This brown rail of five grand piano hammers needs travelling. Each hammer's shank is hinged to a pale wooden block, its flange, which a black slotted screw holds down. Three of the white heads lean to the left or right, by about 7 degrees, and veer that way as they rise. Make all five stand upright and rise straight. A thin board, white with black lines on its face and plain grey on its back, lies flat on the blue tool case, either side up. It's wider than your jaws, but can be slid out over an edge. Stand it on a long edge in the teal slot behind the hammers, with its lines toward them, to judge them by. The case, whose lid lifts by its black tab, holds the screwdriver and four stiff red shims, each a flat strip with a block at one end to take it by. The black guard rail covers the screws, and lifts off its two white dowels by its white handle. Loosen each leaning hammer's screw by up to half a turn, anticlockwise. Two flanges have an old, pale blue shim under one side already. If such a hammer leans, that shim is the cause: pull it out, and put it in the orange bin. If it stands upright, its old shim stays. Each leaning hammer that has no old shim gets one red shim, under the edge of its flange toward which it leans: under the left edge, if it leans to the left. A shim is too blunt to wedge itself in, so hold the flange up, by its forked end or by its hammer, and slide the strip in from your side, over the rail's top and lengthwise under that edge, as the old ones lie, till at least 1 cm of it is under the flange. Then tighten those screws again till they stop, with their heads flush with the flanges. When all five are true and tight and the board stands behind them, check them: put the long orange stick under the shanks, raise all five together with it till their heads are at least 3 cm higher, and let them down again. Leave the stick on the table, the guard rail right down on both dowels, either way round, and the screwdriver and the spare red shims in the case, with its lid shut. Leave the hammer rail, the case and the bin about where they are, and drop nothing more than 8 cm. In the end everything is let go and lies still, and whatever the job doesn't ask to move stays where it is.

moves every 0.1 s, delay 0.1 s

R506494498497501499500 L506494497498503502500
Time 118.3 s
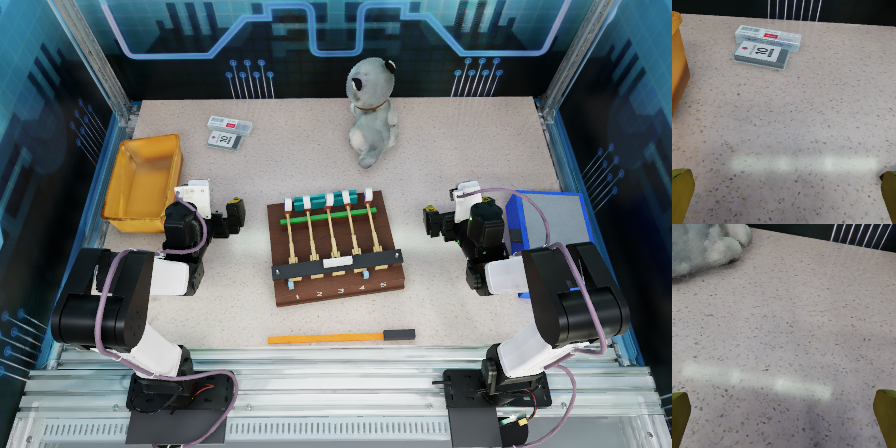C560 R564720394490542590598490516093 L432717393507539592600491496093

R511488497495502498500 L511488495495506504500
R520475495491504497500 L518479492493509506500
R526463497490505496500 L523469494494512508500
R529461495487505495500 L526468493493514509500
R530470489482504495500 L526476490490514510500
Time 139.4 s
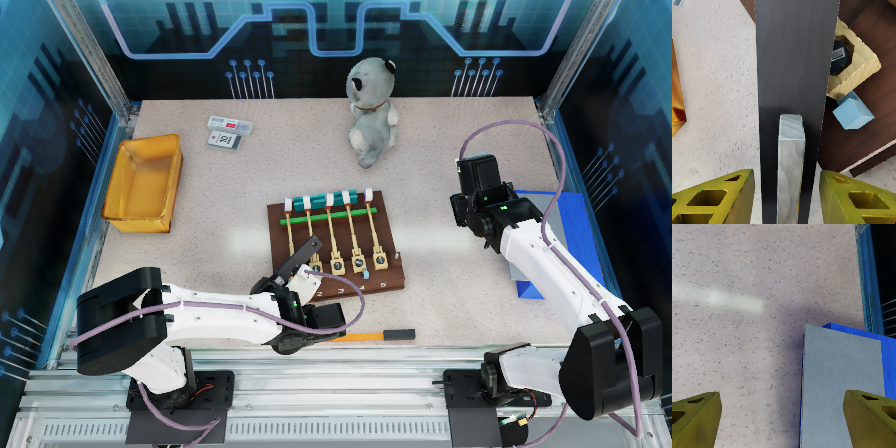C560 R574697381529571564592460504061 L466721342473566570568565466031

L499501503
L498501503
L498501502
L498501502
L498501502
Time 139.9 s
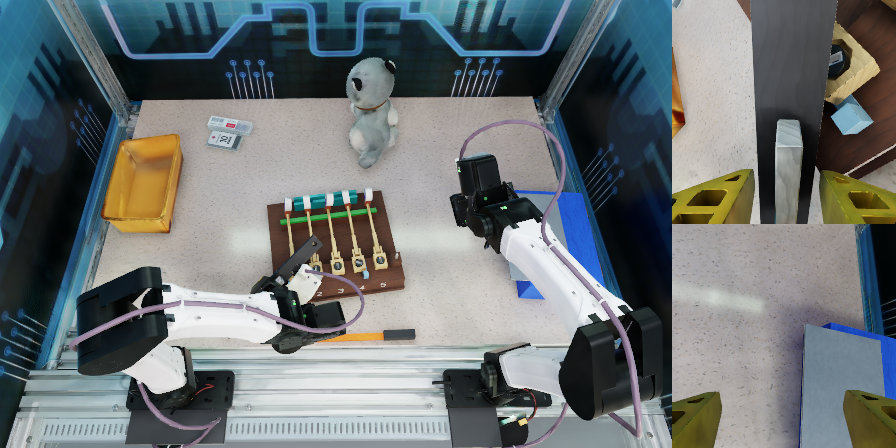C560 R574697381529571564592460504061 L466721342473566570568565465031

hold
hold
hold
hold
L500500500500500500469
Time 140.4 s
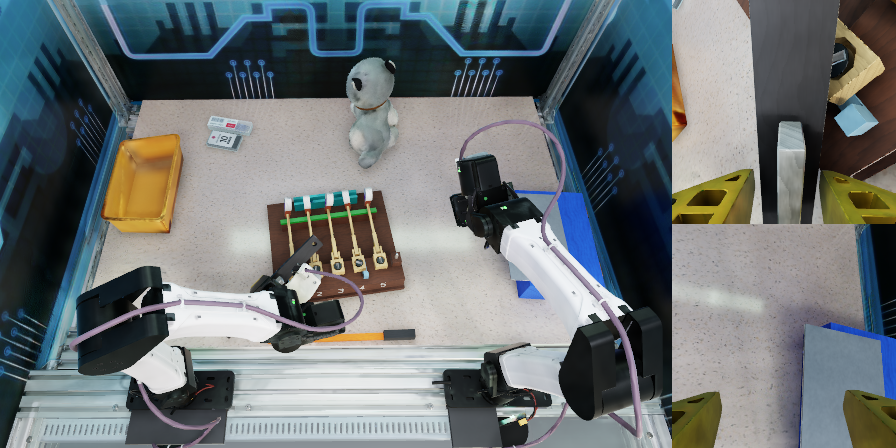C560 R574697381529571564592460504061 L466721343473566570567565464031

L500500500500500500469
L500500500500500500488
L500500500500499500491
L500500500500499500491
L500500500500499500491
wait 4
L501496498
L501492497
L502487495
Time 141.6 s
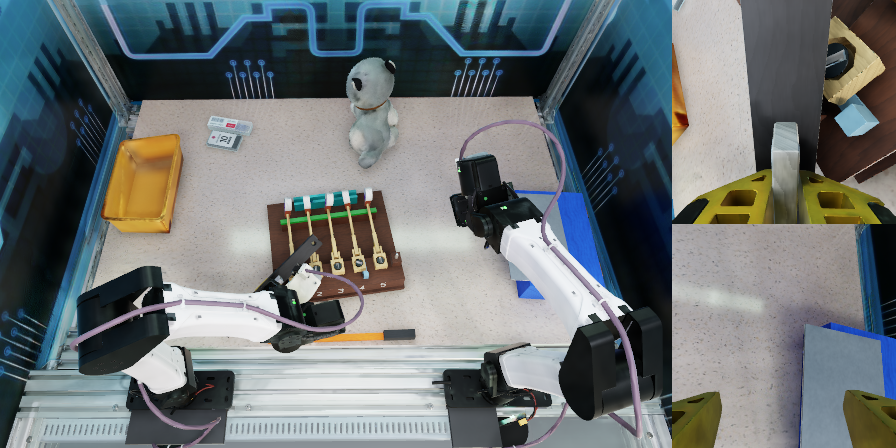C560 R574697381529571564592460504061 L465721343472566570566566464010

L503483494
L504476495
L504472494
L503468493
L502465493
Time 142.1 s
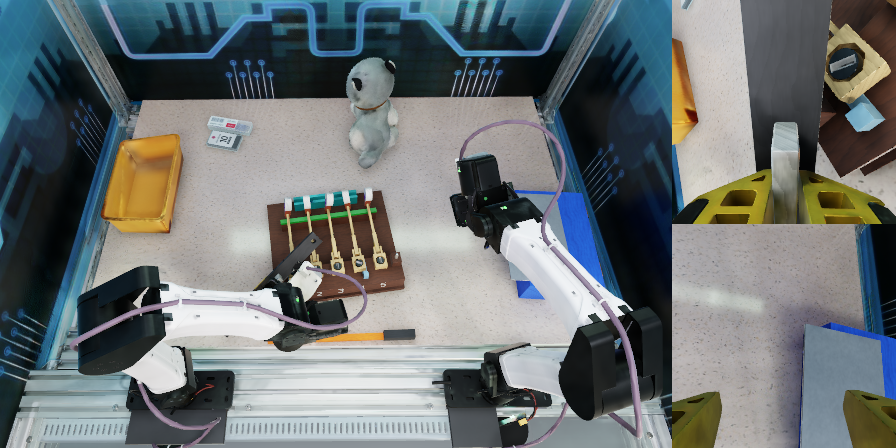C560 R574697381529571564592460504061 L466717342470565570565567465010

L497468495498498495491
L491473497495496494491
L481486500491492490491
L475496503486489488491
L474503505483488486491
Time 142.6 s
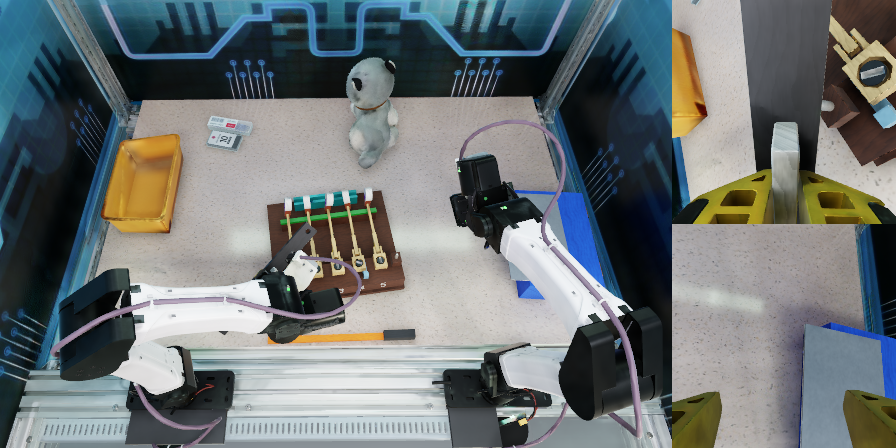C560 R574697381529571564592460504061 L463710343470569566571562468010

L476510503481489486491
L483514503481491484491
L489514504481491483491
L494513506482492481491
L498512507483492480491
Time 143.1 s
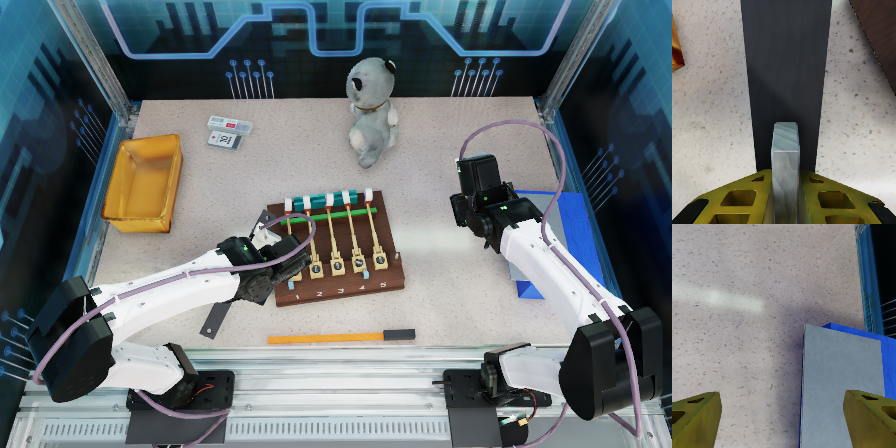C560 R574697381529571564592460504061 L450714347467584543586546476010

L501512509484491480491
L503512511484491479491
L505512514485491479491
L507510517486491478491
L508509519488491478491
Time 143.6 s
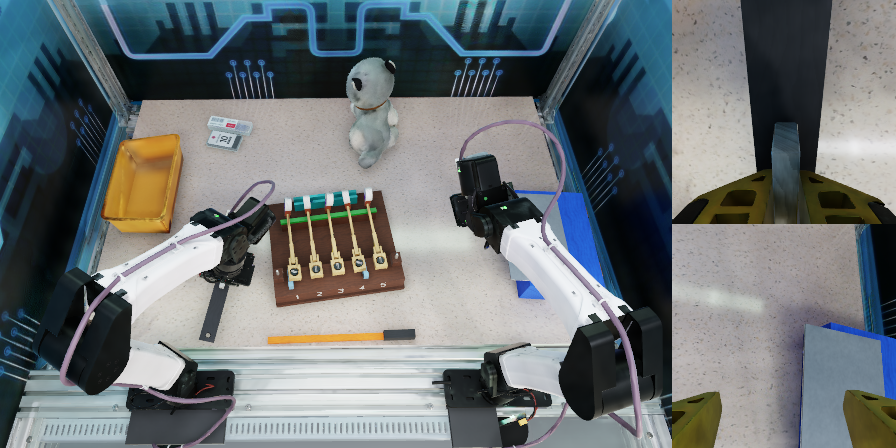C560 R574697381529571564592460504061 L441721350475595517596527489010

L507509520489491478491
L508508518492493480491
L510507516494496482491
L514508513497499484491
L515508512500500487491
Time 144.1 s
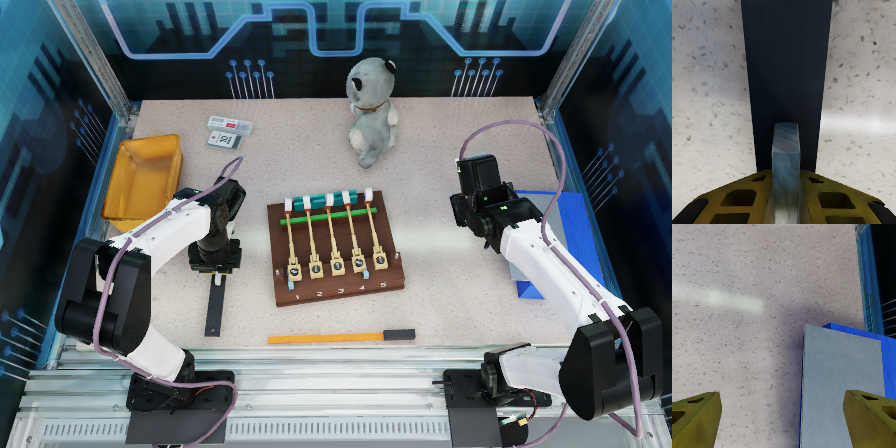C560 R574697381529571564592460504061 L437728354488599498599512502010

L516504511502501489491
L515504509502502491491
L513506506501502492491
L512508504501502493491
L511506502500502493491
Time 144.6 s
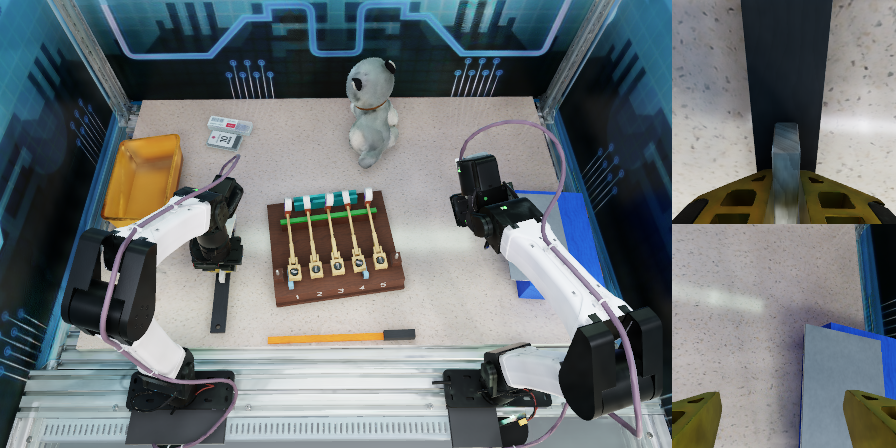C560 R574697381529571564592460504061 L438731357493600499600507504010

L510506501500502493491
L510507501500502493491
L510508500500502493491
L511506500500502493491
L511503501500502493491
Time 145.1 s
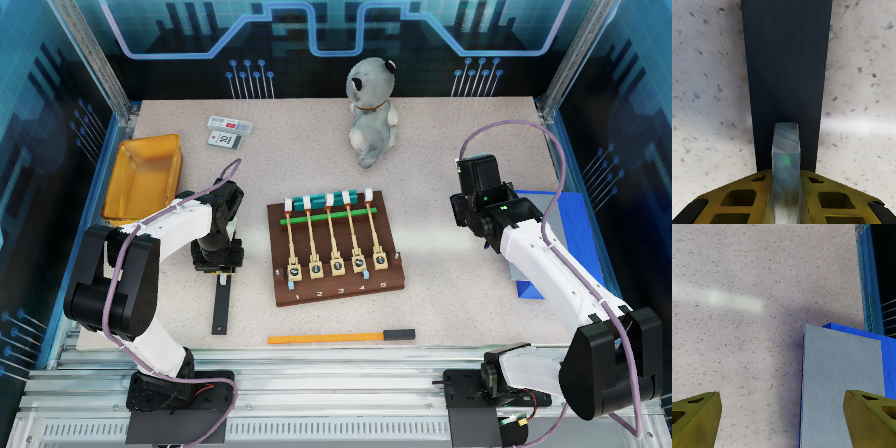C560 R574697381529571564592460504061 L438734357493600498600507504010

L511500502501502494491
L511500501500502494491
L510500500500502494491
L510500500500502494491
L509500500500502495491
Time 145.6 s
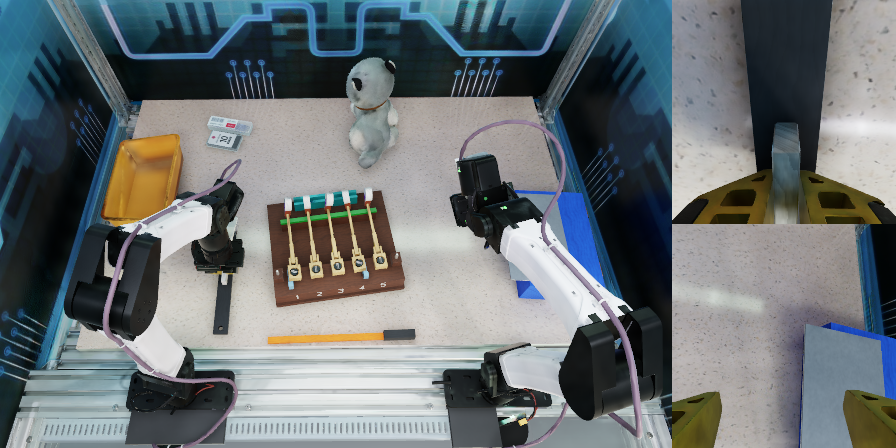C560 R574697381529571564592460504061 L439735357495600499600505503010

L507499499500501496491
L504499499
L502499499
hold
hold
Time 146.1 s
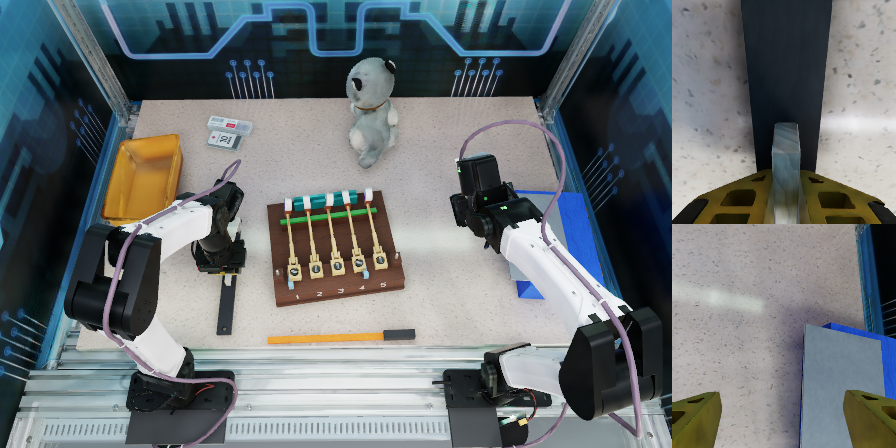C560 R574697381529571564592460504061 L440735357499600498600501503010

hold
hold
R501503502501498496500 L500499501500500500533
R502507504501496492500 L500499501500500500533
R504514506502493485500 L500499501500500500524
R507520508503491479500
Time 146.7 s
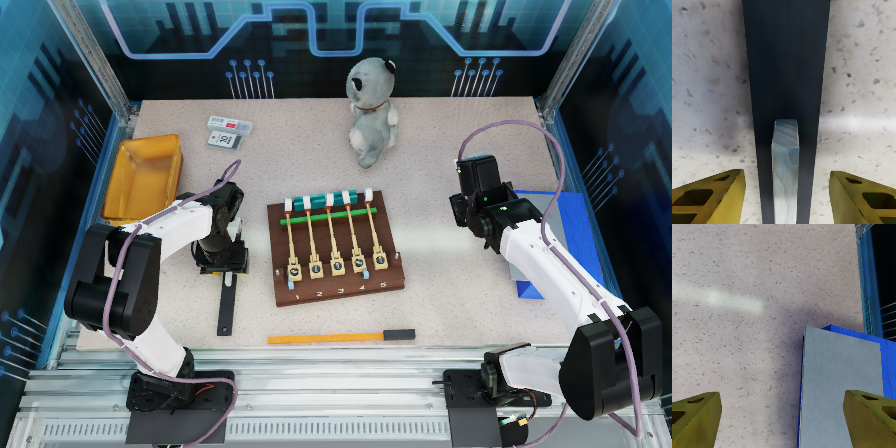C560 R574698381529571565590458506061 L440735357499600498600501502041

R508522510504490475500 L500492501
R509519514505489474500 L500486501
R508517516506490473500 L500471501
R508516517505491473500 L500457502
R506509514505494479500 L500460501
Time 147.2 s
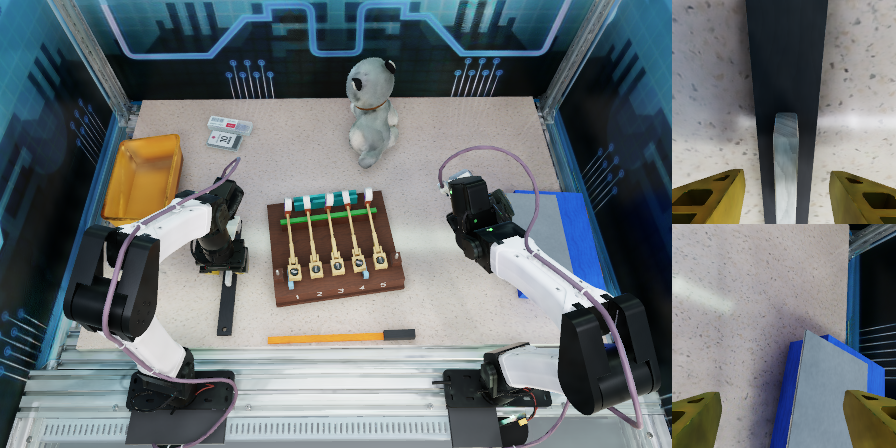C560 R576708383536562570574436518061 L441732357499600498600501502041

R506507513505495480500 L499459497
R507507512505496480500 L497459491497500501500
R506512509503497481500 L498460492497500501500
R507515508502497480500 L498455494
R507513509503497479500 L498453492
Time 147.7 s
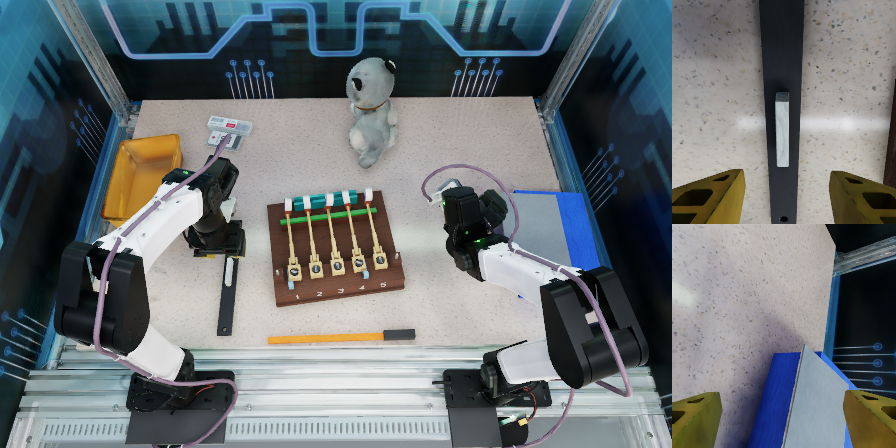C560 R578713386543552574556421523061 L441717359500600501600500502041

R507510508503498481500 L497459492497500501500
R508512508503498479500 L497466490497500501500
R508512509503498476500 L497473489496500501500
R512513507502499477500 L497481490497500501500
R516510505502499478500 L498486493
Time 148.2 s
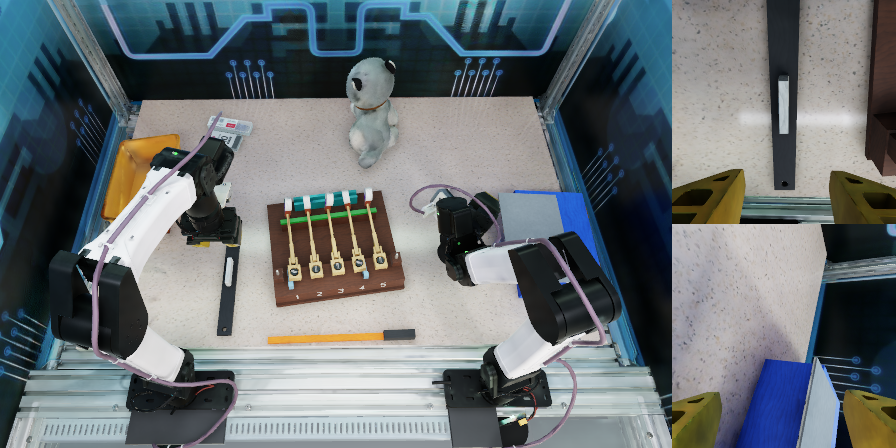C560 R580721390550542576534410527061 L441705359500600501600500502041

R523499503505500485500 L498491494
R529496501505501489500 L498492495
R534494499505502493500 L499492497
R531497499503500496500 L499492498
R526500498502498498500 L499492498
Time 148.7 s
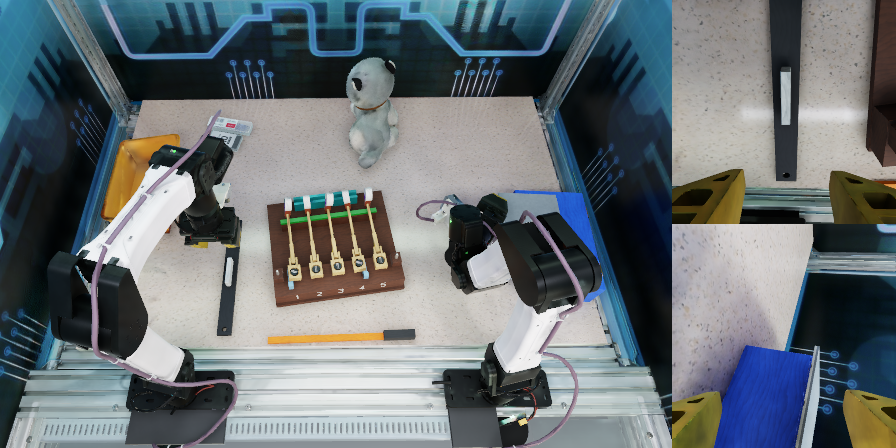C560 R589722391557532576519405526061 L441704358499600499600501502041

R522503498501497499500 L499494499
R512504498501497500500 L499497499
R503504499500497500500
R498504498499497500460
R499502497499498500460
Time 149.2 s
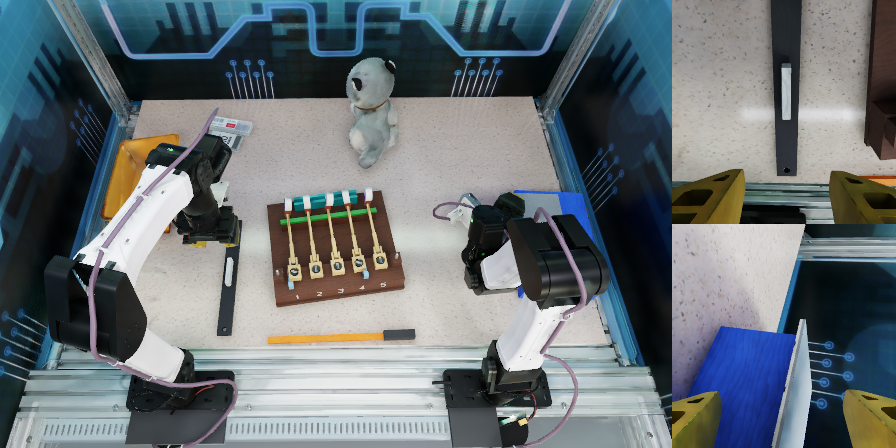C560 R597720391557529577518404523052 L441702357499600499600501502041

R499503495498498500460
R501499495498499500478
R501496495498500500491
R500503493495499500500
R501500494496500500500
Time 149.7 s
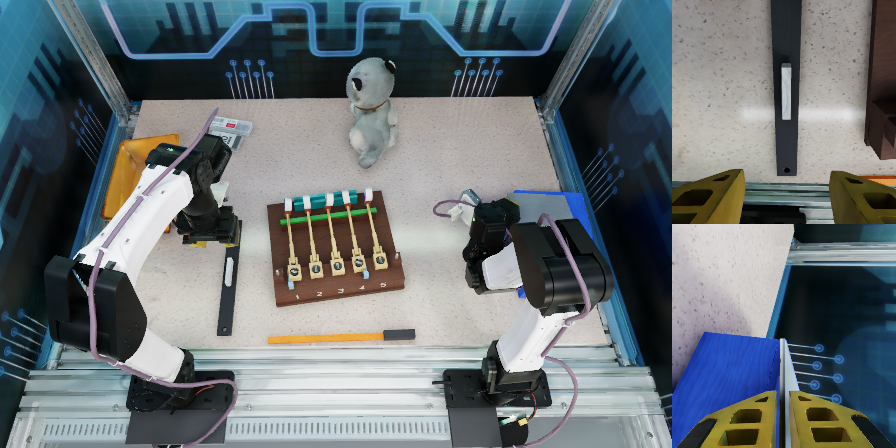C560 R596718392556528578517404522004 L441702357499600499600501502041

R501497495497500500500
R501494496
R501490497
R500487499
R500485500
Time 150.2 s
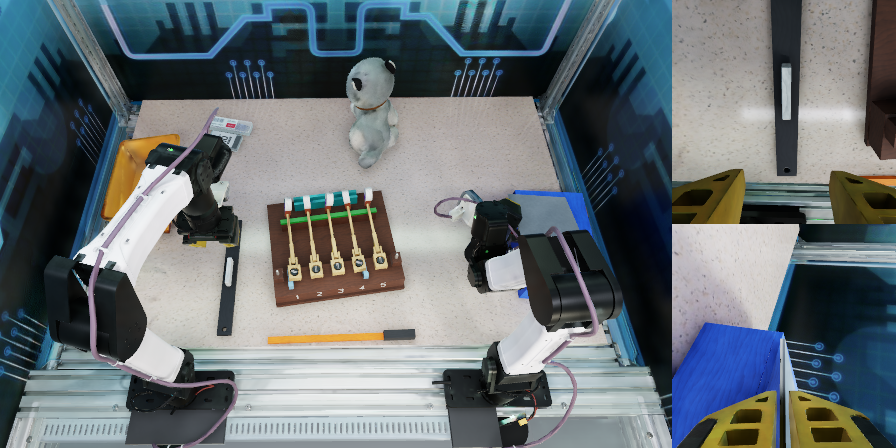C560 R596716390556530577517405525003 L441702357499600499600501502041

R500487502
R500488502
R500489503
R500487503
R500485503
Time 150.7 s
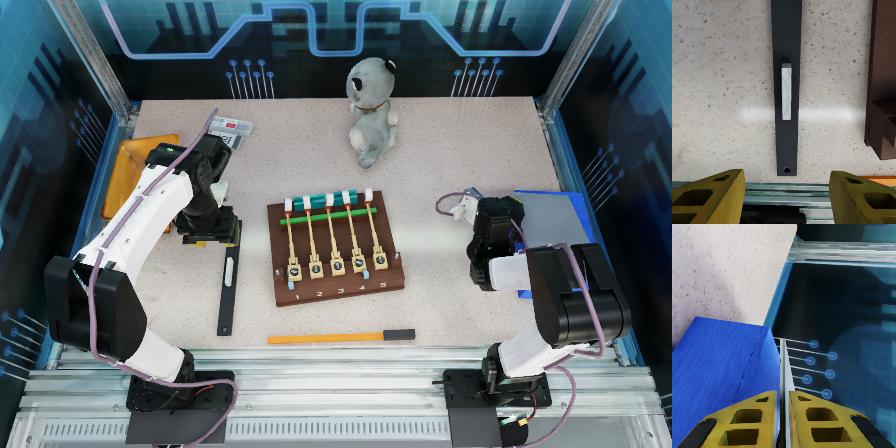C560 R596713390556532577517405527003 L441702357499600499600501502041

R500485503
R500489503
R500492503
R500494503
R500493504
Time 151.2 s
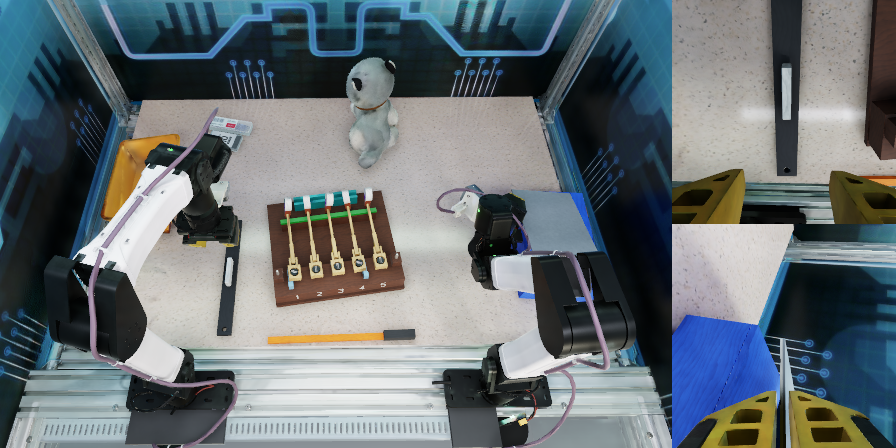C560 R596711389556532577517405527003 L441702357499600499600501502041

R500492504503500501498
R500492504504500501498
R500492503503500501498
R500494502
R500495502
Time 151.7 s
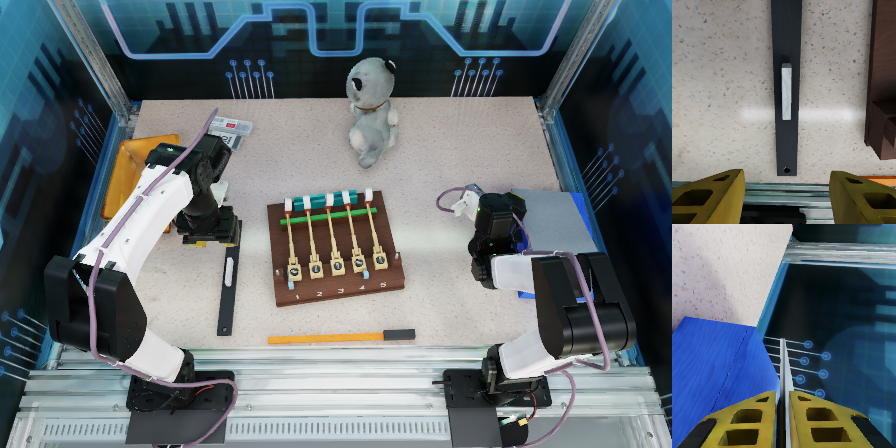C560 R596710390555531577517405527003 L441702357499600499600501502041

R501498501
hold
hold
hold
hold
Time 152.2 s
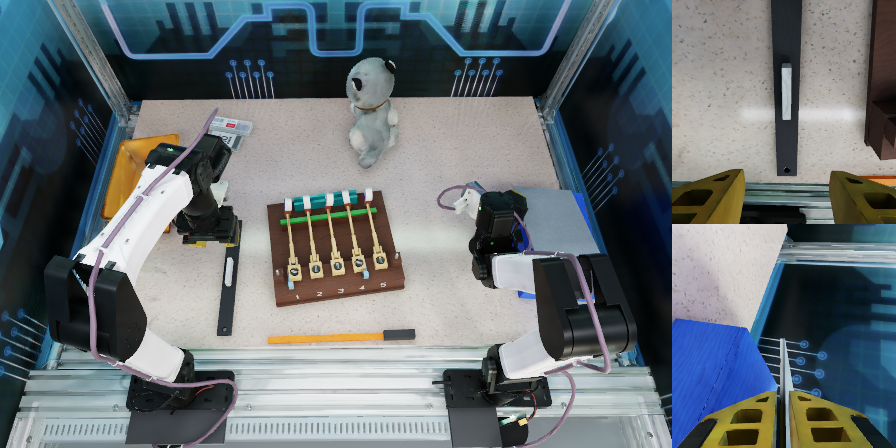C560 R596708390556531577517405525003 L441702357499600499600501502041

hold
R493498500499497502498
R485495501497493505498
R472490502493488508498
R463488503490483511498
R454492503487480513498
R452500499483479514498
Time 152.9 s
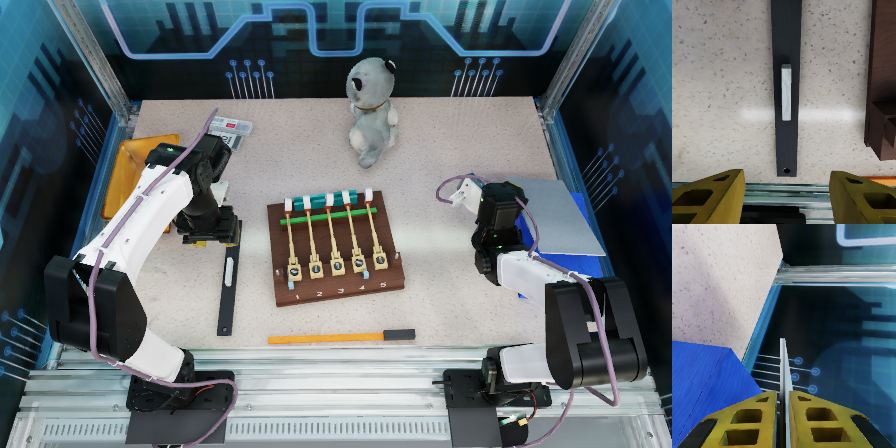C560 R590701392545534582522406527003 L441702357499600499600501502041

R451507498480479514498
R451507497479479513498
R450505497480479514498
R448503498481480514498
R460507496484484510498
